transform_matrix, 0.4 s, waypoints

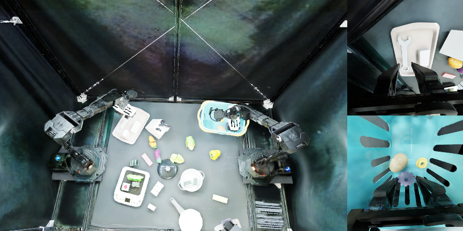R 237 -334 42, -4 5 -100, 100 -4 -4, 53. L 270 284 73, -1 1 -100, -48 -88 0, 32. Camera -242 4 1248, 41 0 -91, 1 -100 1
right matrix: 0.040 0.999 -0.037 0.237 0.998 -0.038 0.049 -0.334 0.048 -0.039 -0.998 0.042; gripper: 0.053
left matrix: 0.876 -0.483 -0.011 0.270 -0.483 -0.876 0.010 0.284 -0.014 -0.003 -1.000 0.073; gripper: 0.032

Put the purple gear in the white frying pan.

right matrix: 0.023 1.000 -0.011 0.214 0.998 -0.022 0.056 -0.319 0.056 -0.012 -0.998 0.139; gripper: 0.012
left matrix: 0.876 -0.482 0.004 0.271 -0.482 -0.876 -0.002 0.281 0.004 0.000 -1.000 0.128
